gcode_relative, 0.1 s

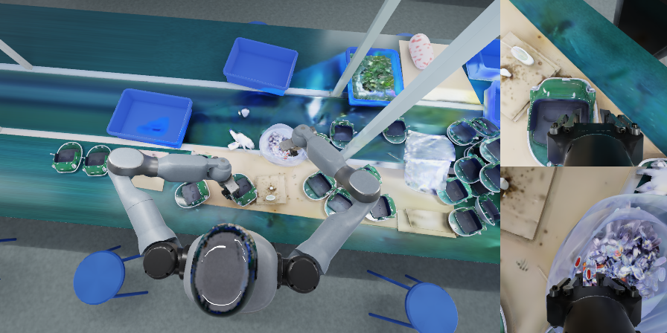R 574 -223 39, 11 5 -99, 88 45 12, 24. L 294 48 47, -19 -18 -97, -69 72 1, 36. Camera 74 -39 1262, 31 2 -95, 9 -100 1

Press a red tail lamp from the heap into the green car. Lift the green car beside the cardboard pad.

T1 G91 G1 X-0.3 Y0.0 Z-0.8 A0.0 B0.0 C0.0 S22.9
T2 G91 G1 X0.0 Y0.0 Z0.0 A0.0 B0.0 C0.0 S35.8
